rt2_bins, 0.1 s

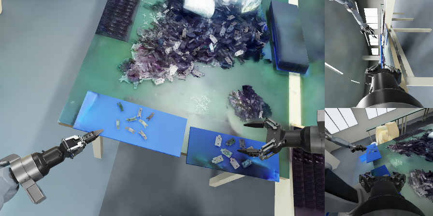R 368 -207 119, 25 72 -65, 83 -50 -24, 103. L 412 214 68, 49 -87 -1, -1 0 -100, 7. Camera 149 198 853, 39 -21 -90, -8 -98 19

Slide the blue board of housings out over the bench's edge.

0 126 125 130 127 126 121 0 128 120 129 128 127 129 255
